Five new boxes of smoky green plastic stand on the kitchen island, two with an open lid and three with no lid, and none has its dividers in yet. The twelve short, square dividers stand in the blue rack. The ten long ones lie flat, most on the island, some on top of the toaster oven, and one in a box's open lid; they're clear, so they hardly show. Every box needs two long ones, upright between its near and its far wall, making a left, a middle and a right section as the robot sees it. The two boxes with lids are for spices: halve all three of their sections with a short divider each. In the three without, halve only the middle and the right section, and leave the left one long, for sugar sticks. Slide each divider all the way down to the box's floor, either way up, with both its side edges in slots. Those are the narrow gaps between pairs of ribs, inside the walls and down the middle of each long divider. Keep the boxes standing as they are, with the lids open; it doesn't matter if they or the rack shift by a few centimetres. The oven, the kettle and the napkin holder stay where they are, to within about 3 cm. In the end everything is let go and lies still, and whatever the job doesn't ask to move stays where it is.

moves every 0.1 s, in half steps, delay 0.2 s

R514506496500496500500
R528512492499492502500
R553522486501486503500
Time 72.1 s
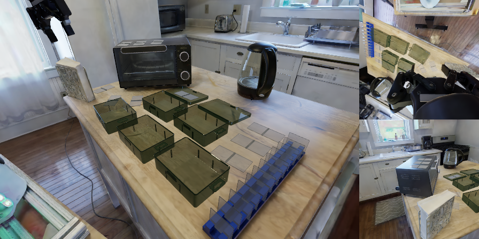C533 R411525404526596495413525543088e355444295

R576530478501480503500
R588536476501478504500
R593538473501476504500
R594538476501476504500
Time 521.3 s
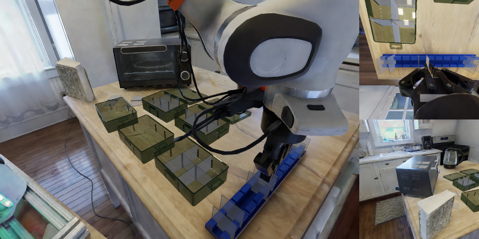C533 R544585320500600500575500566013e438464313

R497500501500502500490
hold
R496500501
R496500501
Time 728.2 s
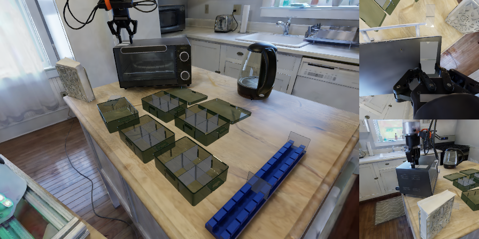C533 R433544498500600500400500505050e409470381

R501504503
R501504503
R501504503
R499504502
R500504500
R500506500
R500506500
R500494500
R500482500
R499454491
R496428480
R490422453
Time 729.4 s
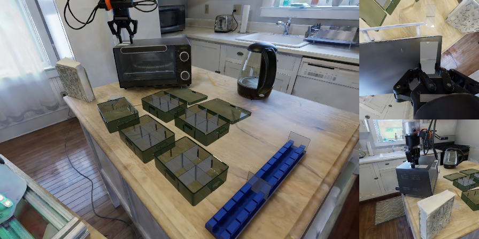C533 R433544498500600499400500505050e409470381

R482424425502498501490
R479434409
R473452388
R472466379
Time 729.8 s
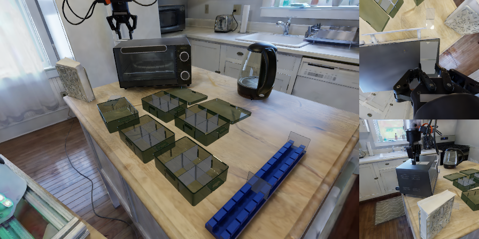C533 R433537494500600499400500505050e409466377

R470478371
R474484393
R475486389
R474488386503500499490
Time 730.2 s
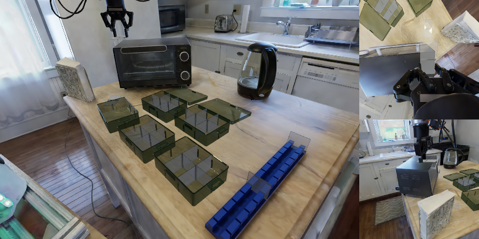C533 R431535482499600499400499504050e406455367

R473488376
R479488396
R480490393
R477496390505502497490
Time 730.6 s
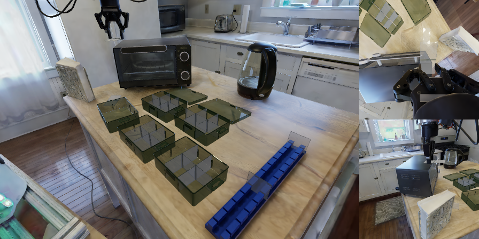C533 R429535470499600498400499502050e401448358

R475502381
R478518378505502497490
R482532379504502495490
R485542384504504495490
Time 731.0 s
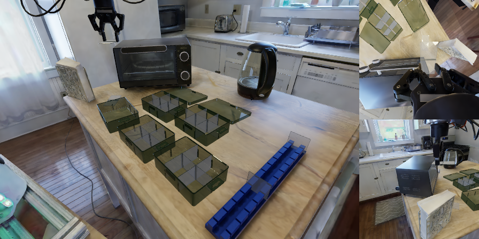C533 R426536459498600498400498501050e393442349

R487554391506504496490
R491560398506504496490
R494564401506506496490
R498542422506506496490
